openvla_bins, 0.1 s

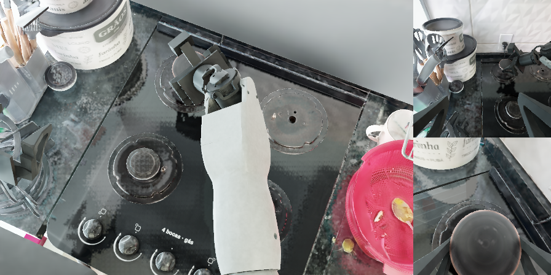R -32 -147 1083, -36 -31 88, 77 -63 9, 79. L -290 -26 779, 38 -64 66, 91 38 -15, 89. Camera 1013, 0 -38 -93

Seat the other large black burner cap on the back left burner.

126 130 131 129 128 129 179 128 128 128 128 128 128 252
